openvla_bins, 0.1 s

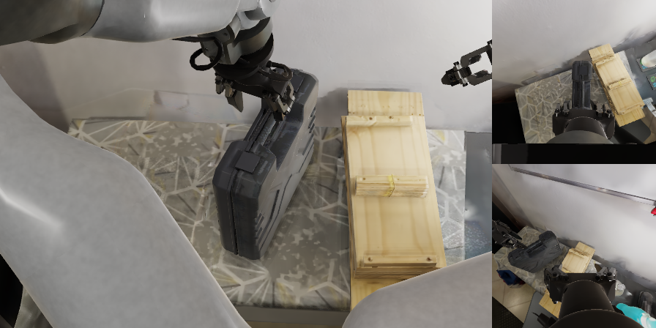R 291 -122 840, -23 9 97, 89 -38 25, 89. L 19 -72 923, 12 36 92, 92 31 -24, 57. Camera 994, -4 -56 -83

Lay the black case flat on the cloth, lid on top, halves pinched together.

128 128 128 128 128 128 255 130 126 129 126 129 130 159
